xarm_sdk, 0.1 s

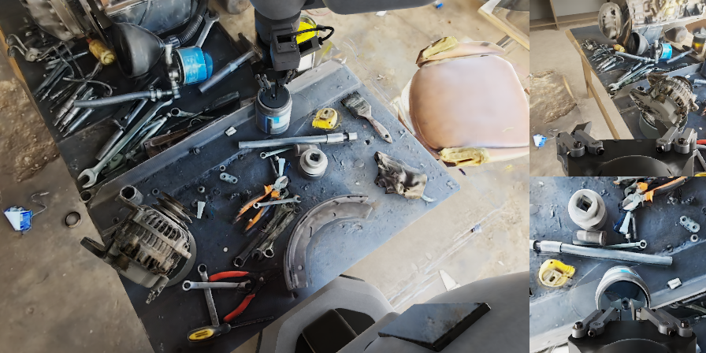R 568 -137 116, 0 1 -100, 34 94 1, 14. L 296 451 276, 77 -31 -56, -38 -93 0, 90. Camera 211 124 766, 30 -20 -93, -55 -83 1
right.set_servo_cartesian([567.8, -137.4, 116.3, 179.3, -0.1, 160.0])
right.set_gripper_position(135)
left.set_servo_cartesian([296.0, 450.8, 275.9, -179.9, -56.0, -22.3])
left.set_gripper_position(850)

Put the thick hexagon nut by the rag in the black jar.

right.set_servo_cartesian([566.9, -139.2, 85.4, 179.7, -0.1, 159.7])
right.set_gripper_position(0)
